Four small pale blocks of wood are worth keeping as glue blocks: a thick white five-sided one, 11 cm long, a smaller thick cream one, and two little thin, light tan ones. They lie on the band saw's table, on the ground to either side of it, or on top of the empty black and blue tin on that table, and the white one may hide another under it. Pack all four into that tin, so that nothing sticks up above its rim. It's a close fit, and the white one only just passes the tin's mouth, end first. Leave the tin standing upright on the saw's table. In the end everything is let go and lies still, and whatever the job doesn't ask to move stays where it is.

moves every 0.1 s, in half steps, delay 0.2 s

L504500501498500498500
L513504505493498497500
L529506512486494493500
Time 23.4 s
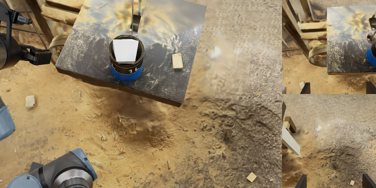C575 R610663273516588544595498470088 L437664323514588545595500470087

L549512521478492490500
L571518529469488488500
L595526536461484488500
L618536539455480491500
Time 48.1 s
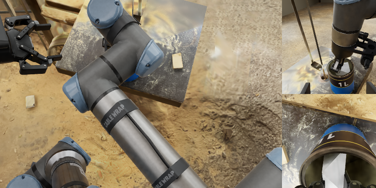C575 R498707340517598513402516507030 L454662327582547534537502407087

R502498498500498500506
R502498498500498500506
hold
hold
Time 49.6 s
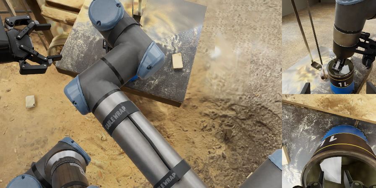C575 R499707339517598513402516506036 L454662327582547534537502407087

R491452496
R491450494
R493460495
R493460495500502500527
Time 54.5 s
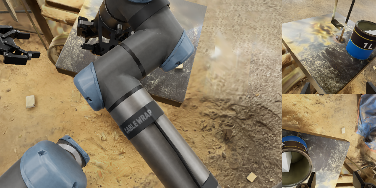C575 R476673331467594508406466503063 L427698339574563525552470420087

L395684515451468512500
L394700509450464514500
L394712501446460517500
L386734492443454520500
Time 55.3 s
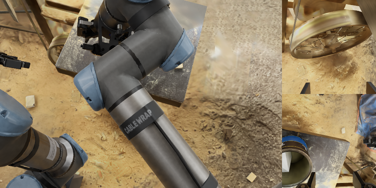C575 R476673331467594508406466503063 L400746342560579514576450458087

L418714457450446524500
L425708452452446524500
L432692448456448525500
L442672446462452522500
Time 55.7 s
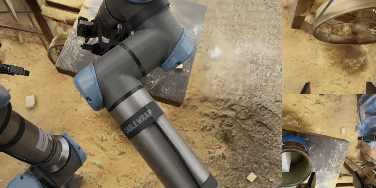C575 R476673331467594508406466503063 L389773339549587507587452488087

L453648448467456521500
L464624452473462518500
L474598460478468515500
L482570469484478511500
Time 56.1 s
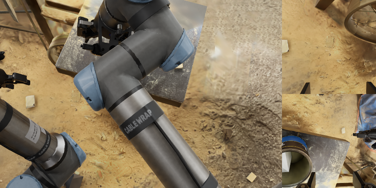C575 R476673331467594508406466503063 L383791333540591502591460510087

L490544480489486508500
L493526487495492503500
L496514493
L499508494
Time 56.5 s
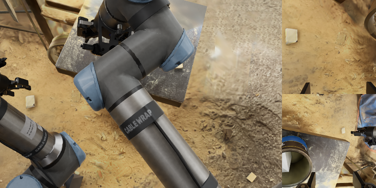C575 R476673331467594508406466503063 L380801330535594500591465522087

L499504496
L502502498
hold
hold
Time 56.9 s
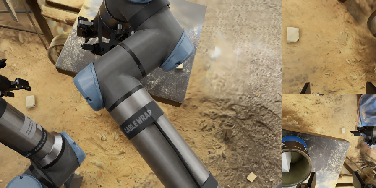C575 R476673331467594508406466503063 L380802329535594500591466523087

hold
L495508503500500502500
L480528514503500504500
L460560526507500507500
L435596544513500512500
L415636554520500516500
L404672560522500520500
L400704559527500523500
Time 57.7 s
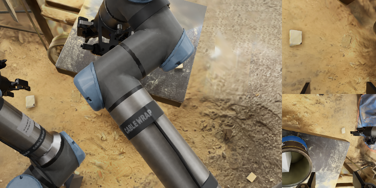C575 R476673331467594508406466503063 L376808331533594502592467523087

L404728552528500525500
L414740540530500527500
L432744526530500527500
L451736510528500527500
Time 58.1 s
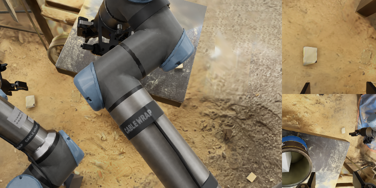C575 R476673331467594508406466503063 L364832338525596512594473520087

L471718498526500525500
L487690488523500524500
L499656484518500519500
L503614485513500516500
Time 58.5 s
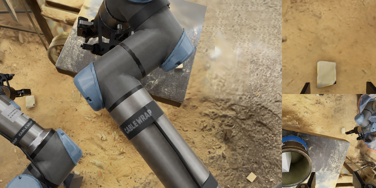C575 R476673331467594508406466503063 L357860341514596523597482518087

L504572489508500511500
L501540494505500505500
L500520498
L498508500
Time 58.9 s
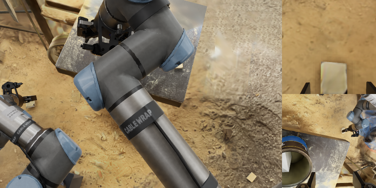C575 R476673331467594508406466503063 L357875339508595529598487517087

L498504500
hold
hold
hold
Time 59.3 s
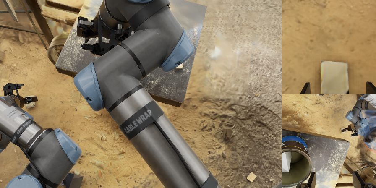C575 R476673331467594508406466503063 L357877338507595530598488517087

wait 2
L501510504498502502493
L499522506495502505493
L500532508493502506493
L500538510491502506490
L502538510491502506500
L502538510493502506500
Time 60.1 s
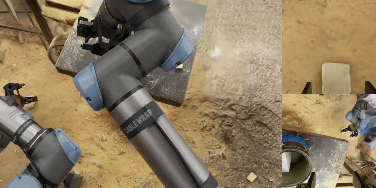C575 R476673331467594508406466503063 L357879339506596529598489516082

L502534508493502506500
L501526506495500503500
L503522504496500503487
L503518504498500500487
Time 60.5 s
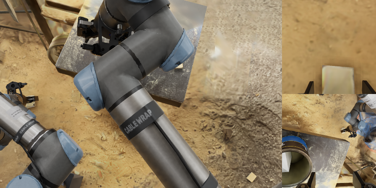C575 R476673331467594508406466503063 L357884340503597526598492516077

L503514504498500500487
L502512502
L502508502498500500460
L502504500498500500460
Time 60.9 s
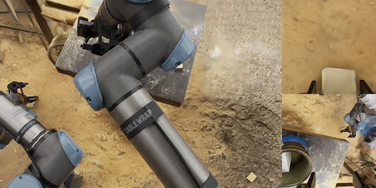C575 R476673331467594508406466503063 L357886341503597525599493516064

L504500499500500500460
L504500499500500500460
L504498499500500500460
L502498500500500500460
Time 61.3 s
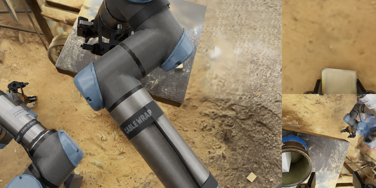C575 R476673331467594508406466503063 L357886341502597524599494516054

L504486499500500500460
L502474498500500500460
L500462498
L496454499
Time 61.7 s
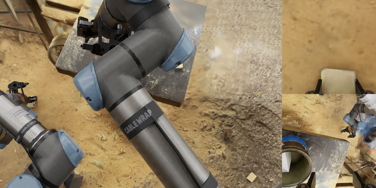C575 R476673331467594508406466503063 L357886341503597524599493516052

L496462499
L496472501
L494482501
L494490501
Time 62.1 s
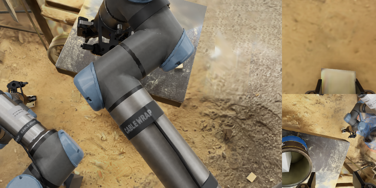C575 R476673331467594508406466503063 L358882340503597524599493516052

L494492501
L494494501
L496496501
L496498503
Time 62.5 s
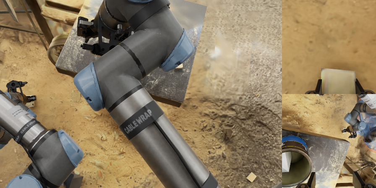C575 R476673331467594508406466503063 L357881340503597524599493516052

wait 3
L500498502
L497488507499498496490
L492470512499494494490
L486450521498490488490
L483426528497484484490
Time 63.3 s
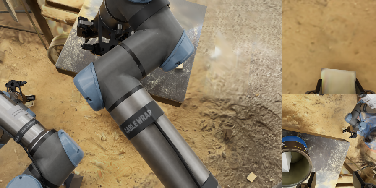C575 R476673331467594508406466503063 L357880341503597524599493516052

L480400535496480480490
L479376539493474477490
L482350540492470473490
L486326540490466469490
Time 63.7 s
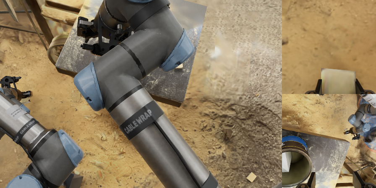C575 R476673331467594508406466503063 L354872344507597524597488522052

L493304536489464467490
L504284532487460464490
L519266523486458462490
L535250511484456460490
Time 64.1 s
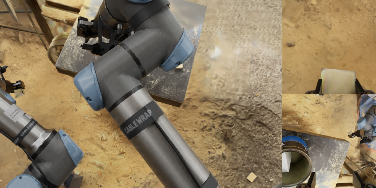C575 R476673331467594508406466503063 L352852349515596522591478535052

L551238500481454459490
L546298495485464468490
L558292486483462469490
L574286475481462467490
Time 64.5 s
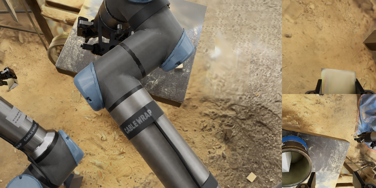C575 R476673331467594508406466503063 L355823352527594519579467552052

L594266463478458464490
L579314468482466471490
L593306457480464469490
L608304448478462470490
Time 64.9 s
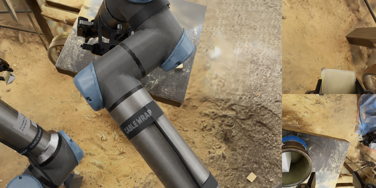C575 R476673331467594508406466503063 L363797350537591518564461566052

L628290435475458466490
L605334444478468474490
L618334437478466472490
L625340432476466472490
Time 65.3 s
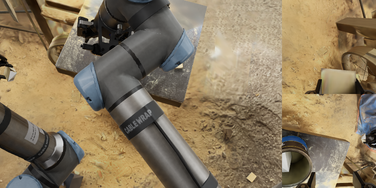C575 R476673331467594508406466503063 L374773344545588516548461578052

L639334423474464471490
L650336415473464469490
L652346412473464469490
L648362415474468471490
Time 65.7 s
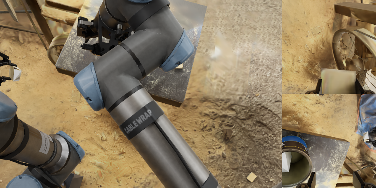C575 R476673331467594508406466503063 L391750335554583515529465589052

L637380419474470475490
L622400428477474478490
L606420438480478482490
L586440450485482485490
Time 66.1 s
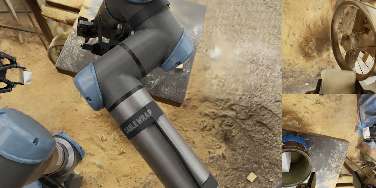C575 R476673331467594508406466503063 L408733325561578514513472595052

L562458463487488488490
L540476476492492491490
L524486485495496495490
L513494491
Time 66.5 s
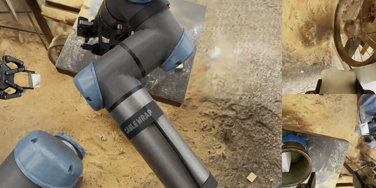C575 R476673331467594508406466503063 L417726320564575514505477597052

L507498494
L505500497
L504502497
hold
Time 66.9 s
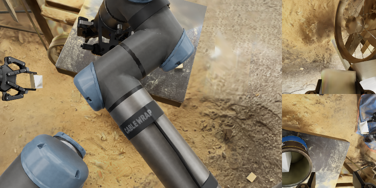C575 R476673331467594508406466503063 L419725319565574514504478597052

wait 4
L505494505
L522480516495500497490
L549456533489498494490
L583428548480498492490
L618402560471498488490
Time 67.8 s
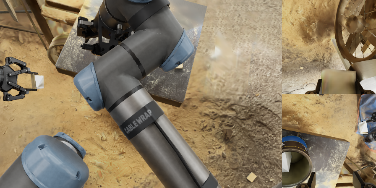C575 R476673331467594508406466503063 L420725319566574513504479598052

L654380565465498487490
L682366561458498486490
L702358549454498487490
L709358533455498489490
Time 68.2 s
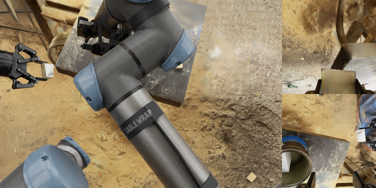C575 R476673331467594508406466503063 L433714326569572506502489599052

L702368518456500493490
L678386505462500493490
L638412499471500496490
L591442496481500498490
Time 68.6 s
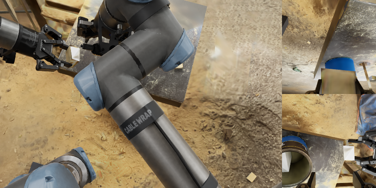C575 R476673331467594508406466503063 L457698331573568494501508600052

L555466497489500498490
L528482498
L514490499
L506494501
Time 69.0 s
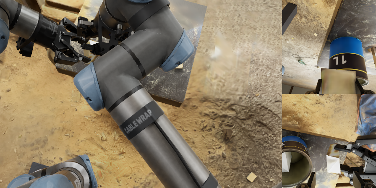C575 R476673331467594508406466503063 L470690330574566487501518598052

L502496502
hold
hold
hold
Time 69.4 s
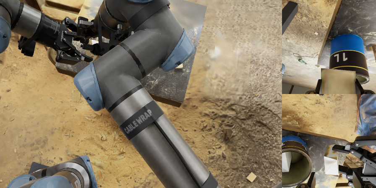C575 R476673331467594508406466503063 L471689330574566487501518598052

hold
R496510503502500500490
R493522504502500500490
R491534504502498500490
R489542504
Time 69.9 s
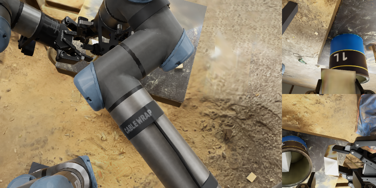C575 R476673332467594508406466503063 L471688330574566487501518598052

R487546505
R487550507502498500500
R487548507
R489542504
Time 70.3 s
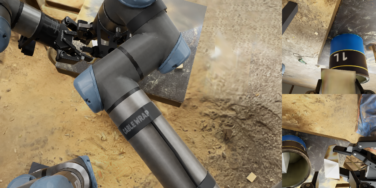C575 R475677332466594509406466502052 L471688330574566487501518598052

R491534504
R492526502
R494520501
R496514501500498500460
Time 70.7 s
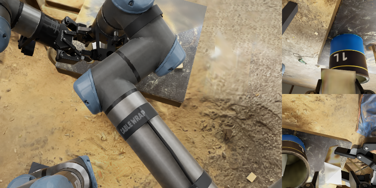C575 R473681333466594509406466502052 L471689330574566487501518598052

R498510500500498500460
R498508500500498500460
R498506500
R500504500500500500461
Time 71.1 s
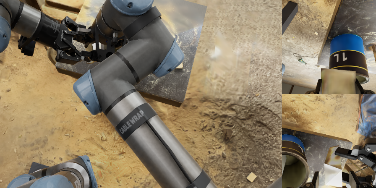C575 R473683333466594510406466501046 L471689330574566487501518598052

R500504500500500500473
R500504500500500500473
R500502500500500500473
hold
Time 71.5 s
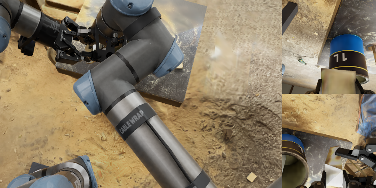C575 R473683333466594510406466501028 L471689330574566487501518598052

hold
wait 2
L496492501500500500536
L490486502500500500536
L484482501500500500536
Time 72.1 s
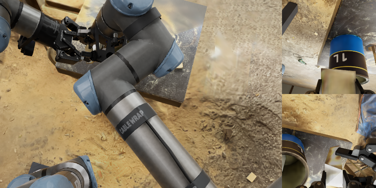C575 R473683333466594510406466501028 L471689330574566487501518598052

L480478504500500500536
R504504499 L480478504500500500535
L480482504500500500520
L480484504500500500505
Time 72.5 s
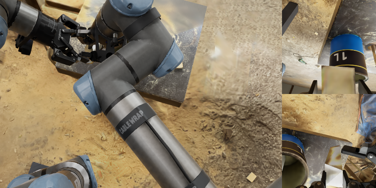C575 R472683333466594510406466500028 L469687330574566487501518598075

L484488503
R502492500 L480484504
R500484500 L476480505
R500476500 L471474506
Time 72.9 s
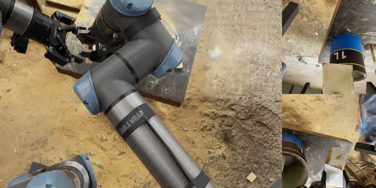C575 R473683333466594509406466501028 L467685331574566487501518598087

R498470502 L469472506
R498476500 L476478505
R498482500 L482486504
R498488500 L490492502
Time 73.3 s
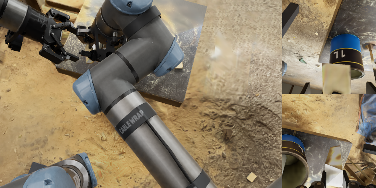C575 R473682333467594509406466501028 L464682331574566487501518598087

R498492500 L495496503
R498494500 L496498503
R500494500
R500496500
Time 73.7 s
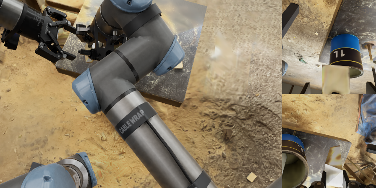C575 R473680333466594509406466501028 L463681332574566487501518598087

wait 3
R550506516502500487490
R647514542505496464490
R698516552505496454490
R676514544504496458490
R626508530502496471490
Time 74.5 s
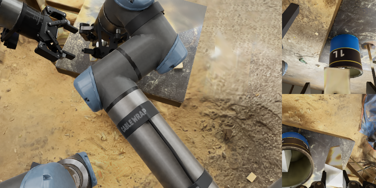C575 R479680335471595510404471500028 L462681332574566487501518598087

R573504516501498484490
R536502509500498492490
R517502505
R509502502
